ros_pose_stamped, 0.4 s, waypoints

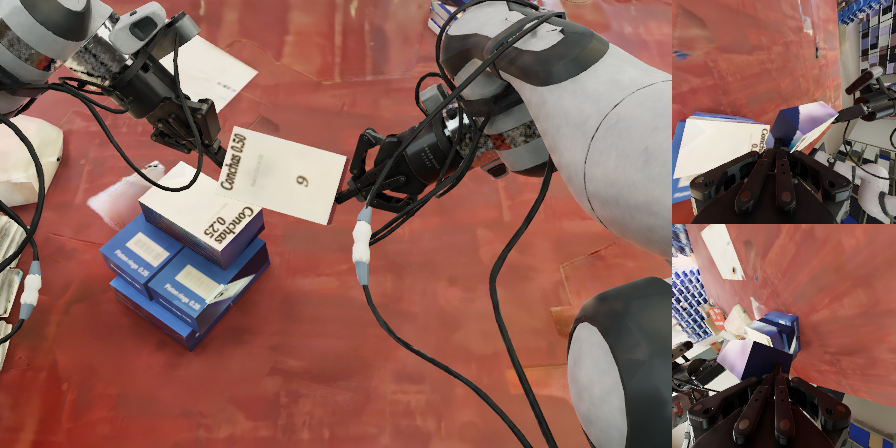R 536 -43 240, -6 78 -62, -55 -55 -63, 0. L 584 126 256, -19 -64 -75, -25 -70 66, 0. Camera -13 -47 953, 58 2 -82, 3 -100 0
right_pose: {position: {x: 0.5356, y: -0.0430, z: 0.2403}, orientation: {x: -0.867, y: 0.246, z: 0.150, w: 0.407}}
right_gripper: {position: 0.0000}
left_pose: {position: {x: 0.5842, y: 0.1261, z: 0.2556}, orientation: {x: 0.922, y: -0.154, z: -0.043, w: 0.352}}
left_gripper: {position: 0.0003}

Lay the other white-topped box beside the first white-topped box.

right_pose: {position: {x: 0.5113, y: 0.0408, z: 0.2643}, orientation: {x: -0.807, y: 0.314, z: 0.211, w: 0.454}}
left_pose: {position: {x: 0.5646, y: 0.1528, z: 0.2611}, orientation: {x: 0.925, y: -0.165, z: -0.150, w: 0.309}}
left_gripper: {position: 0.0001}
